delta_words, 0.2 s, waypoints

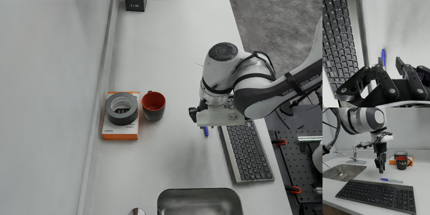R 158 796 507, 2 100 1, -100 2 -4, 31. Camera 865, 0 81 59, 100 0 0

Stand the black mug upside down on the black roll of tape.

R left 4 up 38 away 21 tipnear 2 ccw 1 open 10
